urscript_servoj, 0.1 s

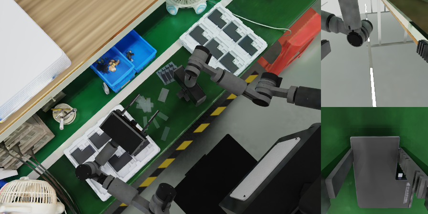R joints 146 -108 -101 -48 -3 108 -62, 437 -124 27, -1 -5 -100, 99 -15 0, 43. L joints -121 -109 61 -63 -75 102 -84, 480 71 250, 7 -96 26, 99 9 7, 86. Camera 268 208 1187, 18 -17 -97, -70 -72 0
servoj([2.5483, -1.8766, -1.7634, -0.8440, -0.0562, 1.8785, -1.0772]) # right
rq_move(137) # right
servoj([-2.1175, -1.8980, 1.0678, -1.0934, -1.3063, 1.7762, -1.4650]) # left
rq_move(16) # left

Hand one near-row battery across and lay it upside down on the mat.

servoj([2.5490, -1.8744, -1.7585, -0.8206, -0.0521, 1.8626, -1.0819]) # right
rq_move(168) # right
